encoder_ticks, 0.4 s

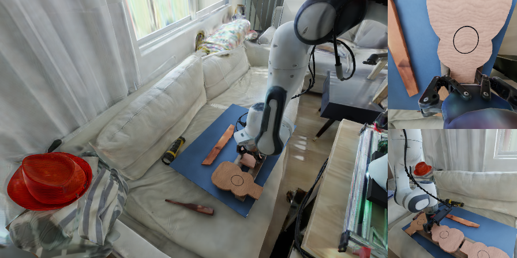R joints -6 67 0 -121 -5 188 -95, 429 -35 88, 0 1 -100, -100 -5 0, 72. Camera 261 548 856, 49 -54 -68, -78 -62 -7
1980,2816,2047,668,1992,4187,965,72

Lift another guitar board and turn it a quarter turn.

1987,2820,2043,672,1992,4190,965,32
